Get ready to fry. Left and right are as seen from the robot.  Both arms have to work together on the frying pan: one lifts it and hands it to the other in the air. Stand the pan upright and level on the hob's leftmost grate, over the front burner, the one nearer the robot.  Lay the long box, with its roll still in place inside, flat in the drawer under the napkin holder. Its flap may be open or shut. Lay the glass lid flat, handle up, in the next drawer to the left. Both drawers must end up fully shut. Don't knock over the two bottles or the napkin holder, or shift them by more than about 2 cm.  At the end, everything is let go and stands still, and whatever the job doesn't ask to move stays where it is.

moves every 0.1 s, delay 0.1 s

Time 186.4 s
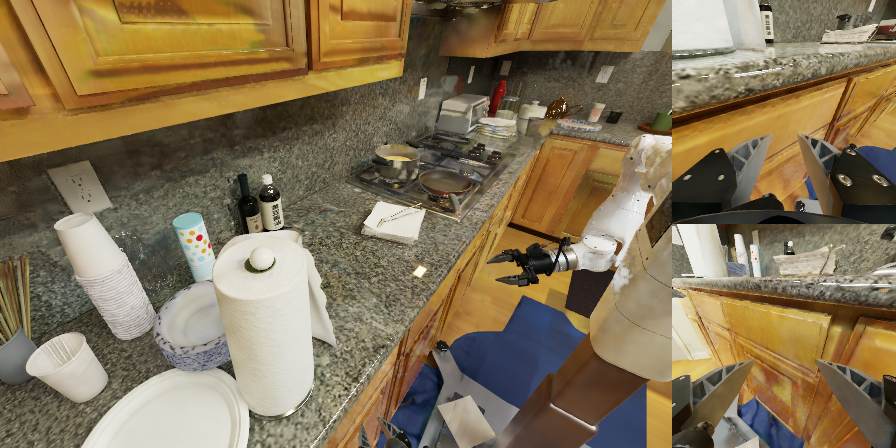C535 R631669425406533508509500600078e728575446 L518665312472542586595500530034e585570249

L508500488
L504501493
L501501496
L500501497
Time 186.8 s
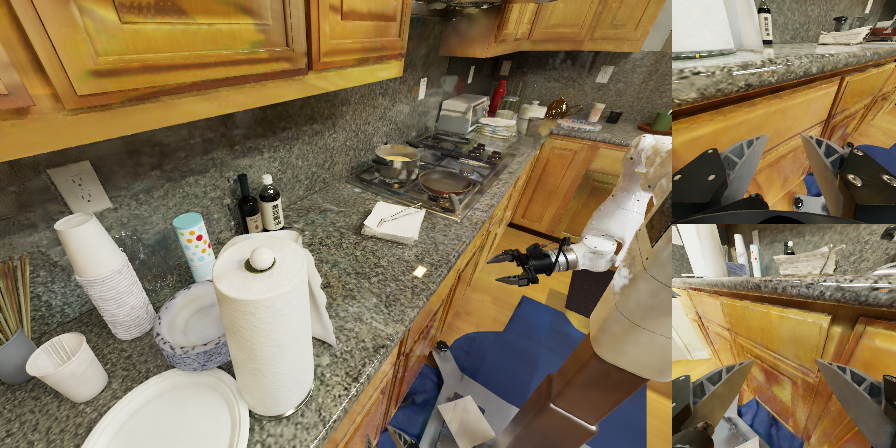C535 R631669425406533508509500600078e728575446 L521665308472542587595500530040e586568248

L500501498
L500501498
hold
hold
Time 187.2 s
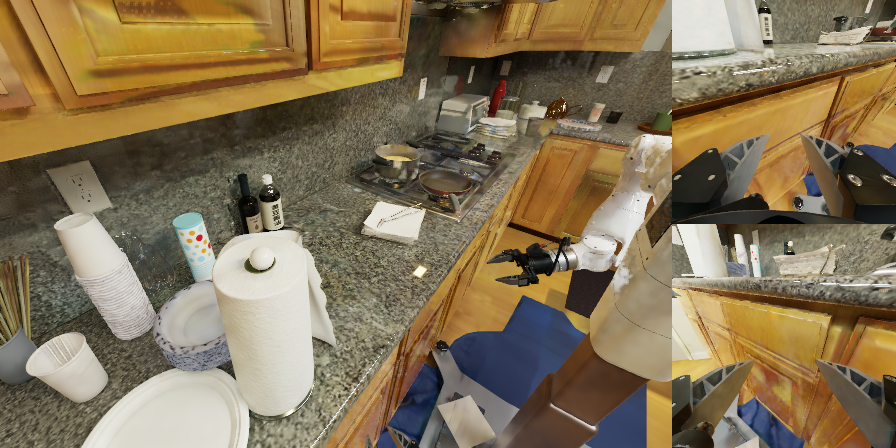C535 R631669425406533508509500600078e728575446 L521665308472542587595500530040e586568248

hold
hold
hold
hold
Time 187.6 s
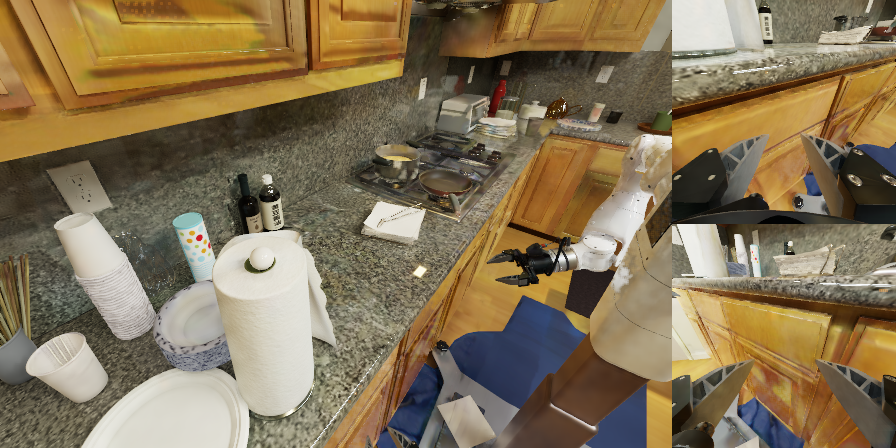C535 R631669425406533508509500600078e728575446 L521665308472542587595500530040e586568248

hold
hold
hold
hold
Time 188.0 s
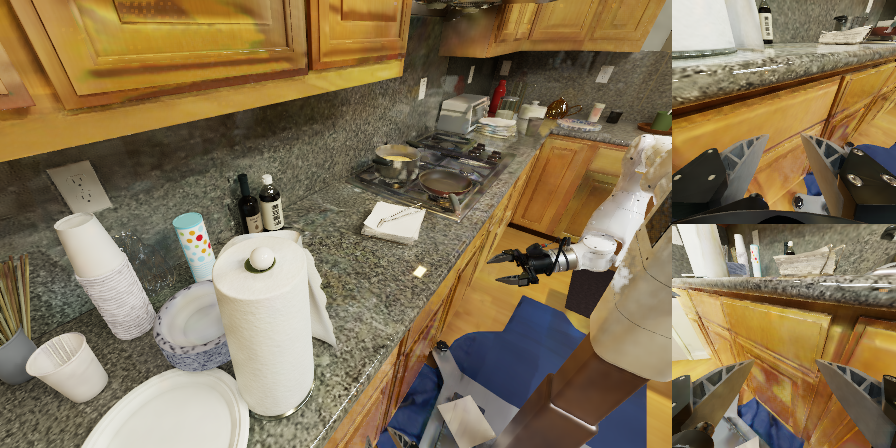C535 R631669425406533508509500600078e728575446 L521665308472542586595500530040e586568248

done
